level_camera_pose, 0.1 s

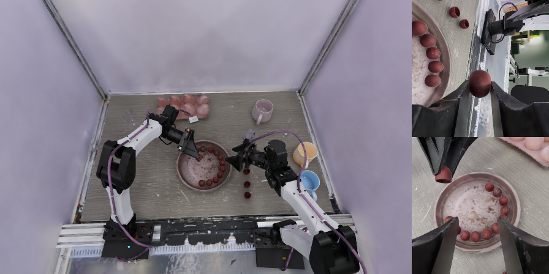R 106 796 386, -82 25 51, 54 11 83, 55. L -32 824 396, 91 29 -30, 14 -88 -45, 29. Camera 1002, 0 86 50, 100 0 0
R527699347418525551554511583055 L492706349591529470514412455029

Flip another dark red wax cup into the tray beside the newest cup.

R534707348426546550561515577055 L489711341577547457508426433023
